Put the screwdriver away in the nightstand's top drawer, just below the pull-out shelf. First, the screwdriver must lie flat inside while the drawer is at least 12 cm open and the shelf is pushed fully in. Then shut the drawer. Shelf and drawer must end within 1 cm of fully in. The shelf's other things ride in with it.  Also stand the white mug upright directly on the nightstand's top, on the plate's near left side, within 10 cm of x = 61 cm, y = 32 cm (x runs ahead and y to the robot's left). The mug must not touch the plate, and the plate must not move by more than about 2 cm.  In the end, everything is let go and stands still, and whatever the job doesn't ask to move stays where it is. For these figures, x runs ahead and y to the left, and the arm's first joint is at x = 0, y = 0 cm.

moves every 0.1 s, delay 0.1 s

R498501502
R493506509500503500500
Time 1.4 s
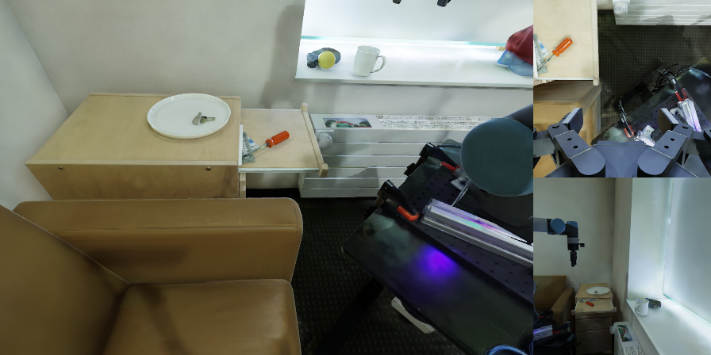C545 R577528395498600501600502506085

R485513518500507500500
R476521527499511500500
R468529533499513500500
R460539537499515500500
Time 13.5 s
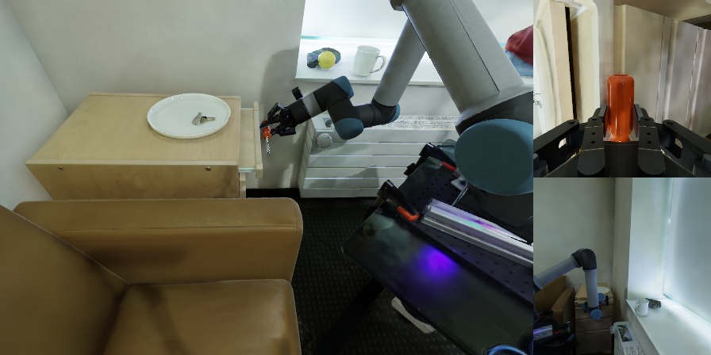C545 R506633439418556496556583503028

R482501499
R482500498500500502490
R483500498
R485501498
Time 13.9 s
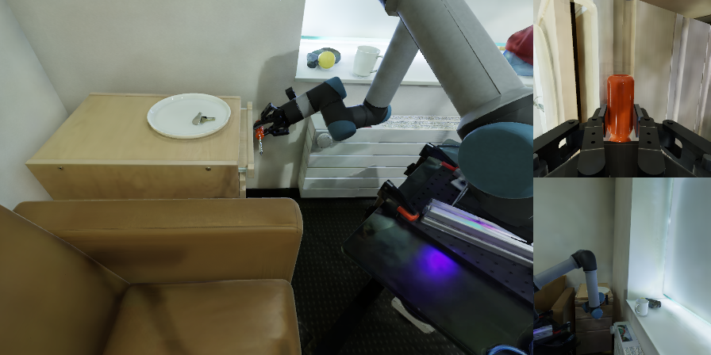C545 R500633439417555496555583503028

R488501499
R491501499
R493500499
R495501499
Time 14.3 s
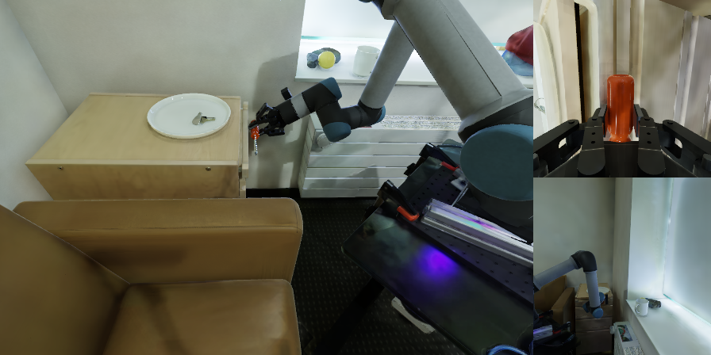C545 R496633439416555496555584503028

R497501499
R498501499
R498500499
R500505499
R502510500500499501490
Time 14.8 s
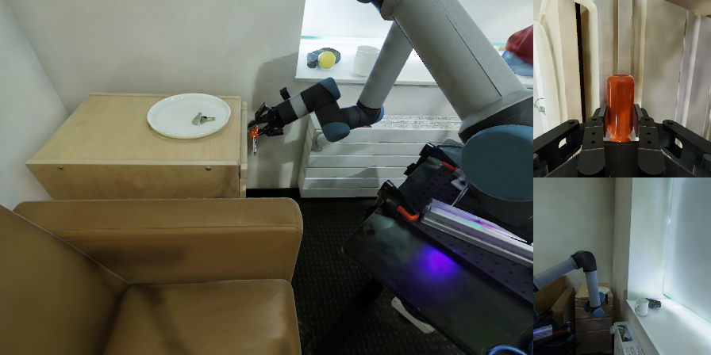C545 R496633438416555496555584503028

R504512500500500502490
R504511501
R504509501
R503509501500500501490
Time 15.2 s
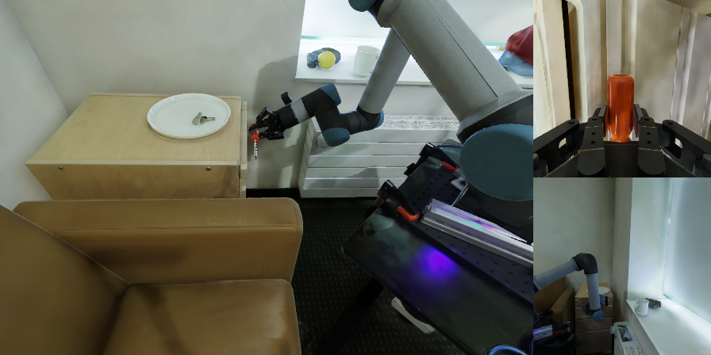C545 R497637438416553495553585503028

R502505501
R501505501
R501505502500500501490
R501507502
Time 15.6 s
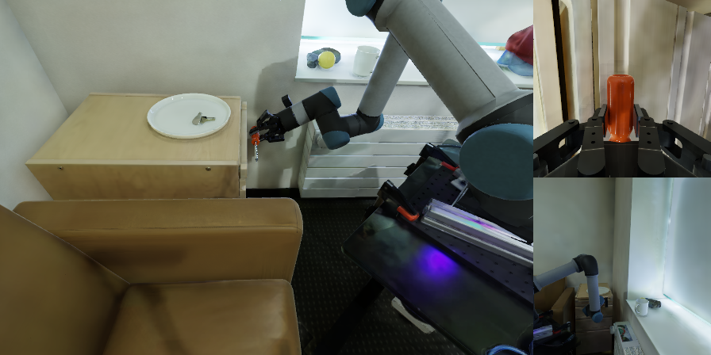C545 R497640438415553495553585503028

R501506502500500502490
R501505501
R501505501
R501505501
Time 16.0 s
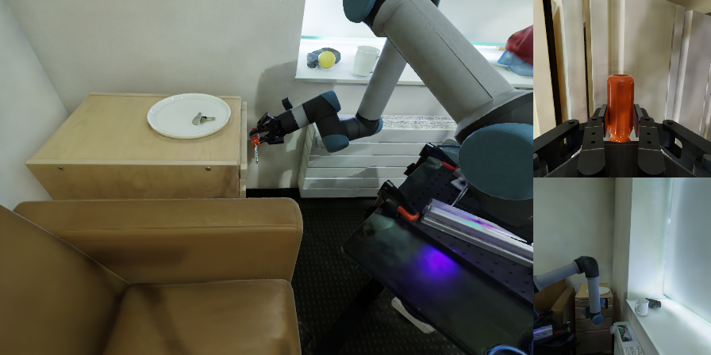C545 R497642438414551495551586503028

R500504502500500501490
R500503502
R500503502
R501503501
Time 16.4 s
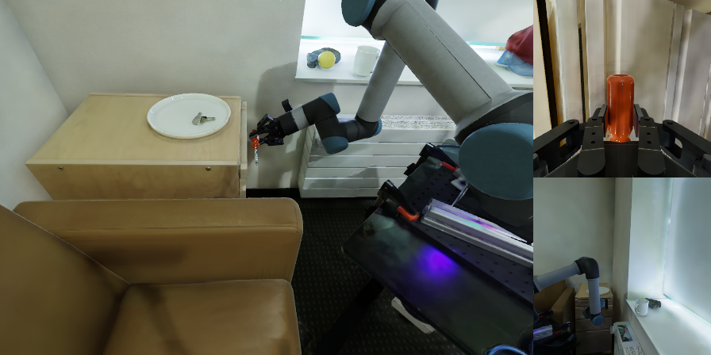C545 R497643438414550495550586503028

R501503501
R501503501500500501490
R501503502
R501503502
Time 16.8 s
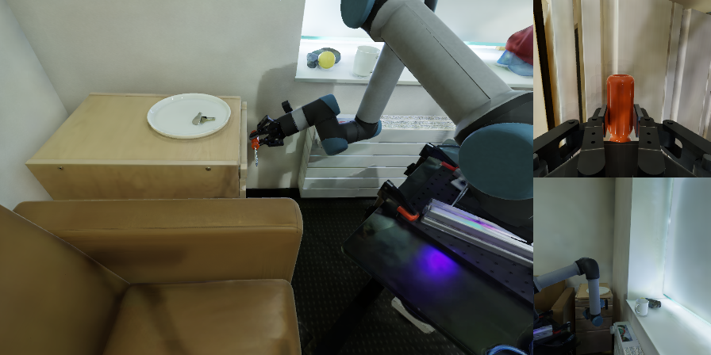C545 R497644438414550495550587503028

R501503502
R501503501500501501490
R501503501
R501503501
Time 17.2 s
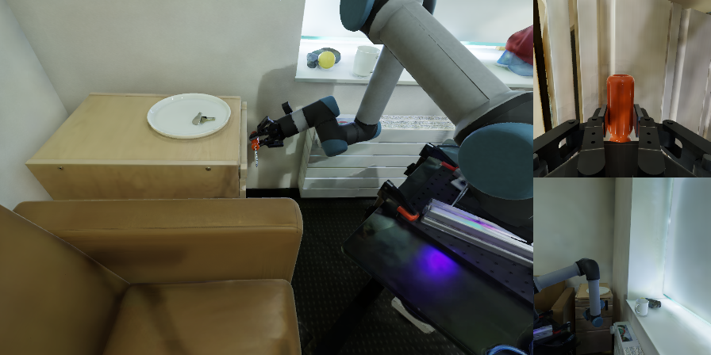C545 R497645438413549495549587503028

R501503502
R501501502
R501500502
R500500501
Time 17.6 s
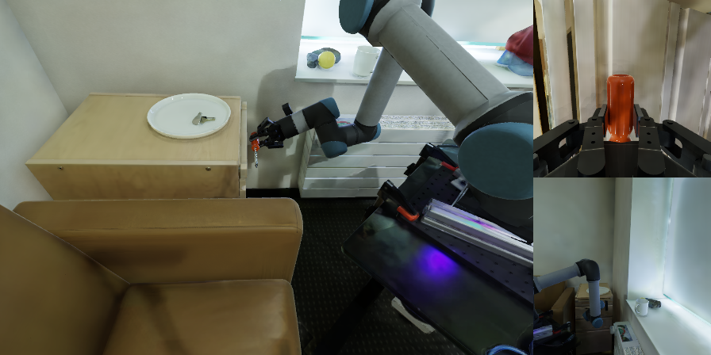C545 R497646438413549495549587503028

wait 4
R495503500
R490505499
R491505499
R492504499
R492505499
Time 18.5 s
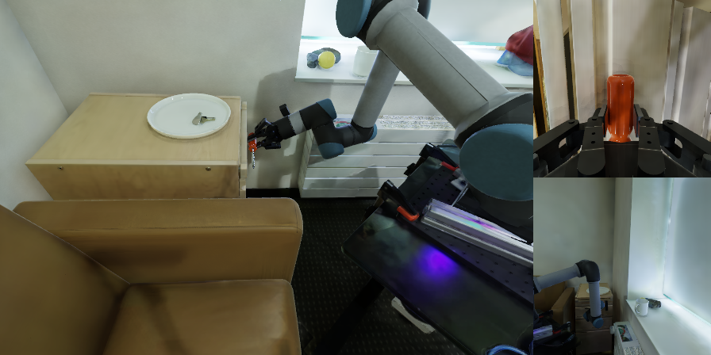C545 R495647438413549495549587503028

R492504499
R496503499
hold
hold
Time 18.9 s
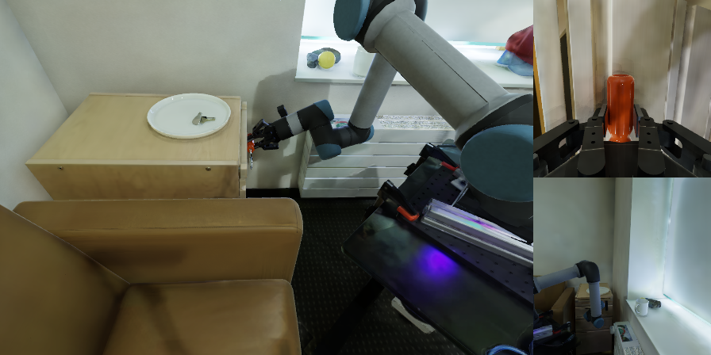C545 R493648438413549495549587503028

R499502499
R499503499
R500504499
R501504500
R502504500
R503505500
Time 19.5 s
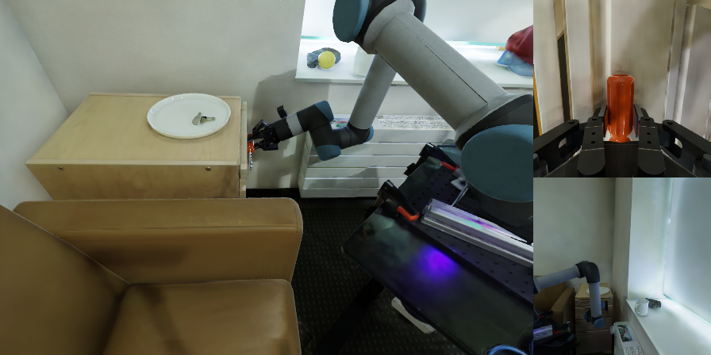C545 R492649438413549495548587503028

R509505500
R515505500
R519505500
R519505500
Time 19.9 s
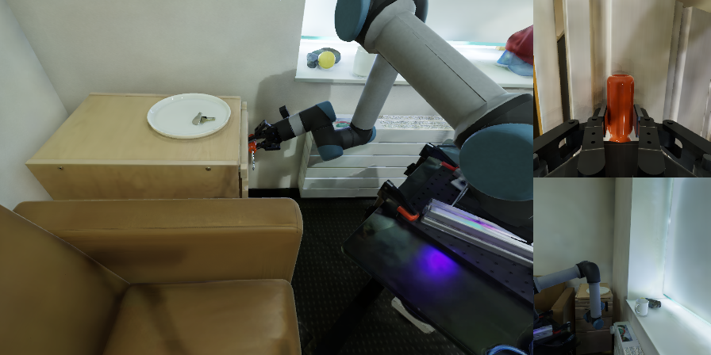C545 R495649438412548495548588504028

R519505500
R520505500
R518505500
R518504500
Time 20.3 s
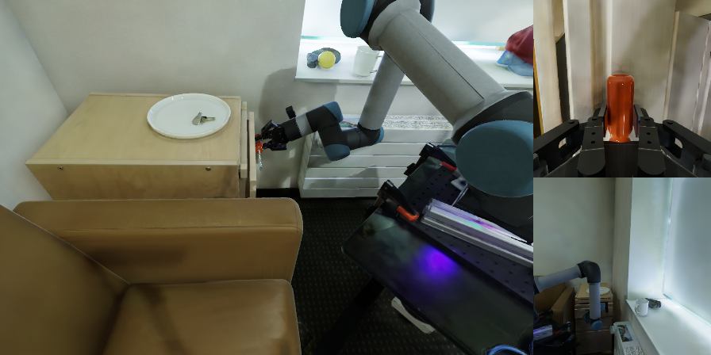C545 R501649439412548496548588504028

R518504500
R520504500
R519504500
R519504500
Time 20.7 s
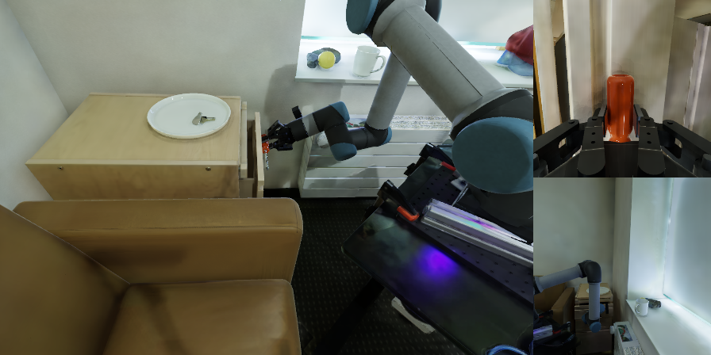C545 R507649439412548496548588504028

R519504500
R517504500
R517504500
R518504499
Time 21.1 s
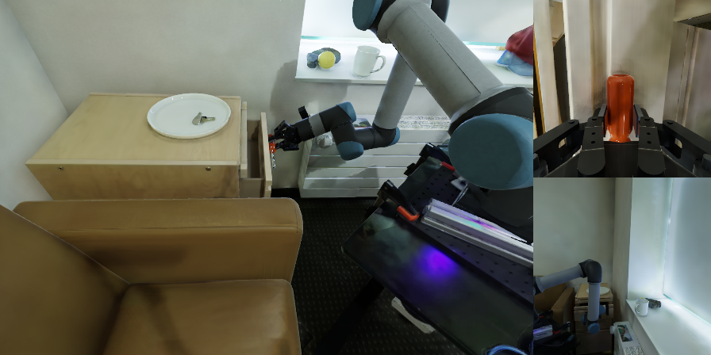C545 R512649439412548495548588504028

R520504500
R519504499
R519504499
R519504499
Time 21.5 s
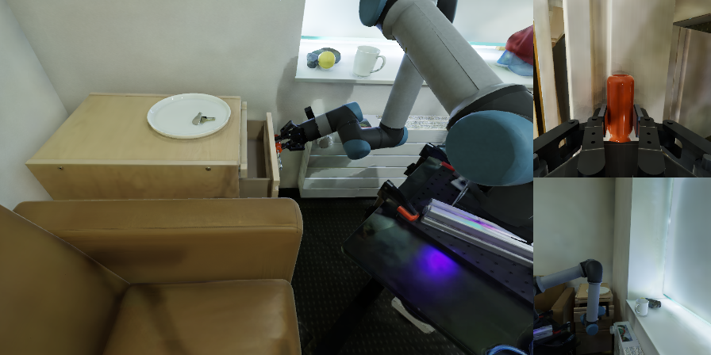C545 R518649440412548496548588504028

R517504499
R517504499
R517504499
R519504499
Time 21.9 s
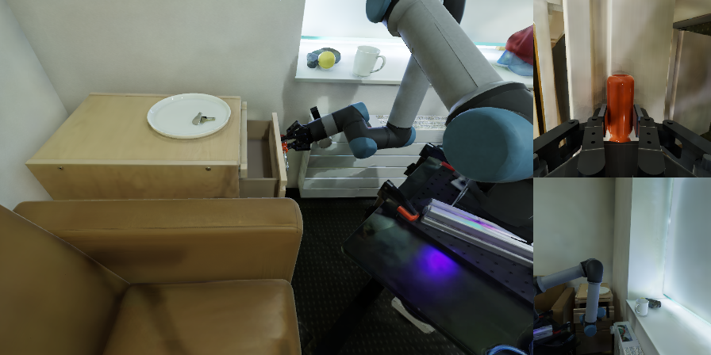C545 R524649440412548496548588504028

R519504499
R519504499
R519504499
R517504499
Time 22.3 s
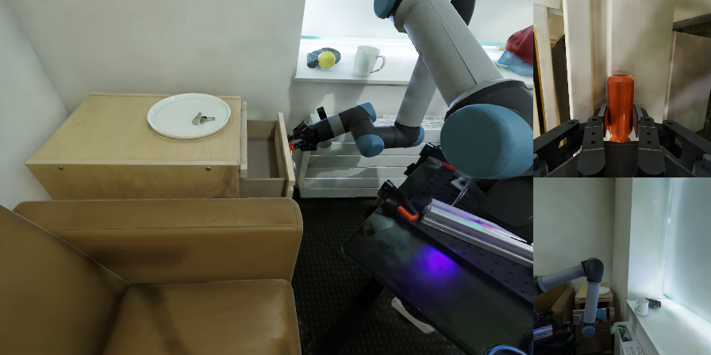C545 R530649440412548496548588504028

R517504499
R517504499
R519504499
R519504499
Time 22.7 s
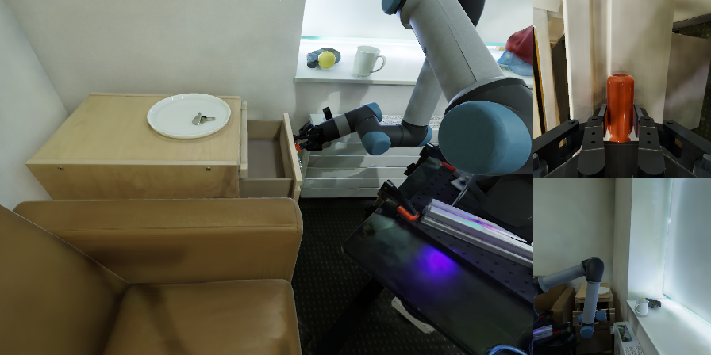C545 R535649441412548496548588504028

R519504499
R519504499
R518504499
R513501498
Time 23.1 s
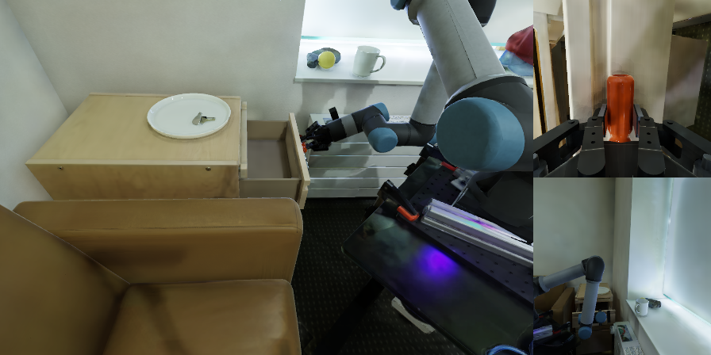C545 R541649441412548496548588504028

R509498498
R511493498
R516490500
R515476500500501492490
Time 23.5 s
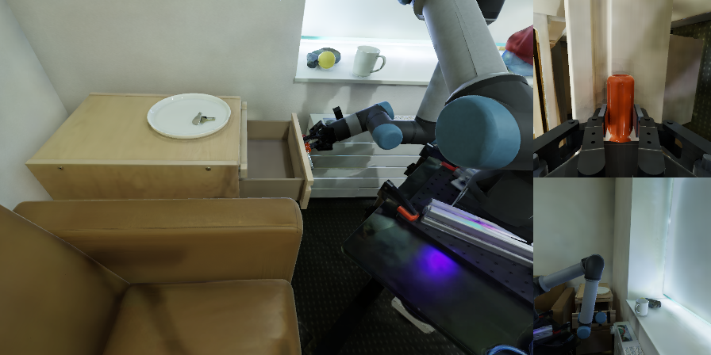C545 R545648441413549495549587503028

R511464501500501485490
R506454501501500479490
R505455500501500479490
R494457499501500479490
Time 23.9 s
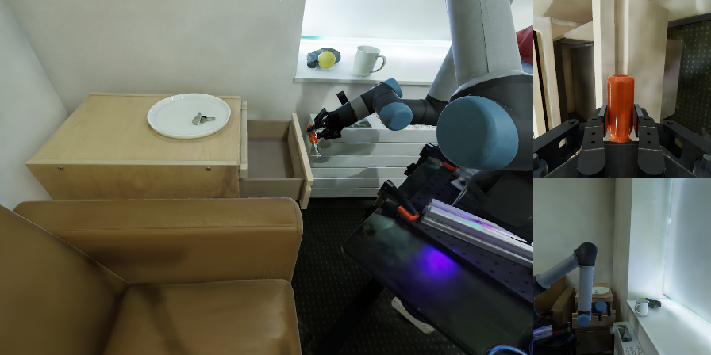C545 R549636441423564496564577503028

R485460498501500480490
R472463498501500479490
R468464498501500479490
R463465498501500479490
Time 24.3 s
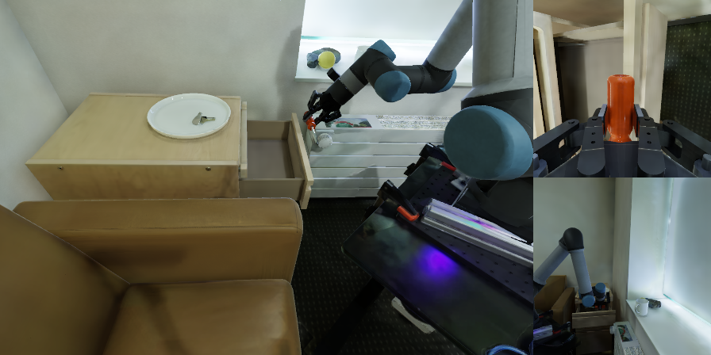C545 R543622441443582497582557504028

R464464498501500480490
R463465498502500480490
R464464499502500479490
R463464499502500479490
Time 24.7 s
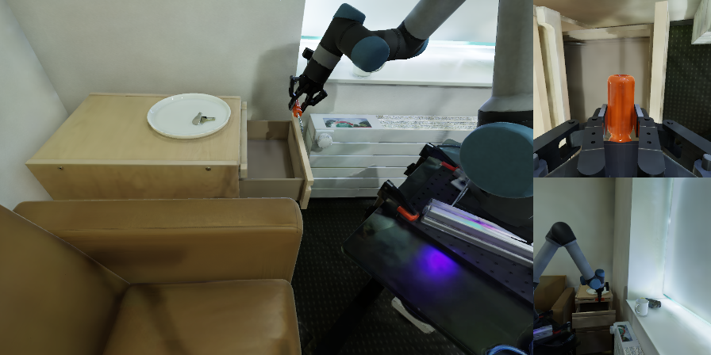C545 R530610440466594498594534504028

R464463499501500479490
R464464498501500480490
R464464498501500480490
R477477499501500487490
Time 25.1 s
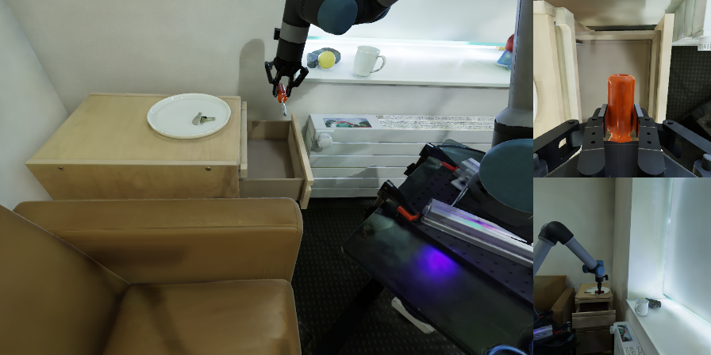C545 R517597439492600499600508505028

R490489499501500494490
R500500500
hold
hold
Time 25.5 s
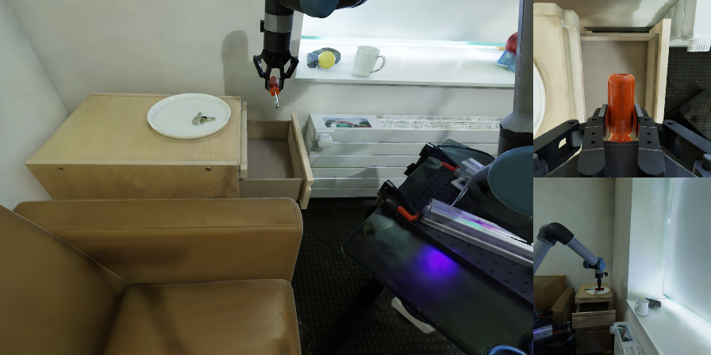C545 R513593439501600500600499505028

hold
R498513502
R494551507
R492599511
R495637507
R502647498
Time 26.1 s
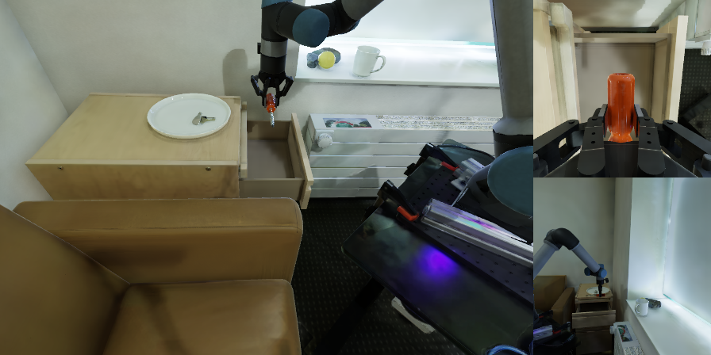C545 R511616442500600500600500505028

R509632490
R510589489
R506541494
R502510499
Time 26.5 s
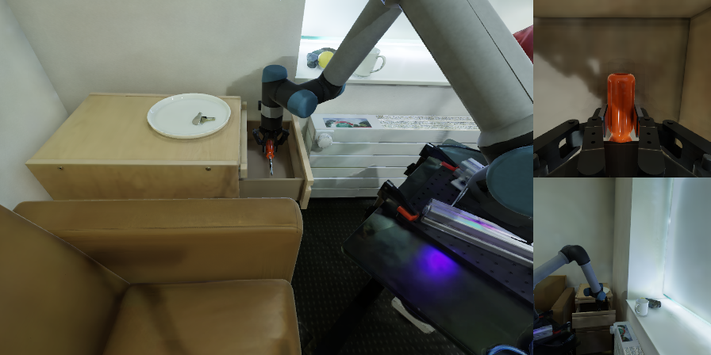C545 R513658439501600500600499505028

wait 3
R500502501
R500503501
R500503500
R500502500
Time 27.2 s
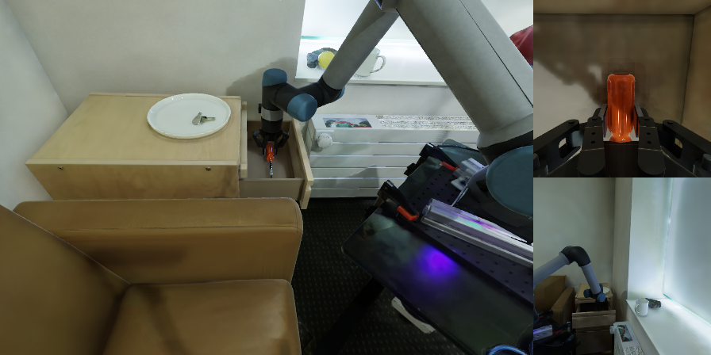C545 R513659439501600500600499505028

R500502500
R500503500
R500503500
R500503500
